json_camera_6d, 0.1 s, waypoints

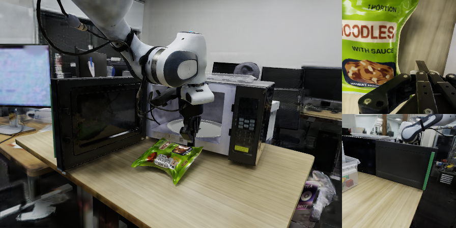R 66 100 734, 4 92 40, 43 -37 82, 0. Camera 311, 5 -97 -23
{"arm": {"position": [0.066, 0.100, 0.734], "rotation": [-0.903, -0.137, 0.406, 0.427, -0.373, 0.824], "gripper": 0.000}}

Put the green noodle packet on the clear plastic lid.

{"arm": {"position": [0.090, 0.111, 0.710], "rotation": [-0.903, -0.146, 0.404, 0.428, -0.380, 0.820], "gripper": 0.000}}
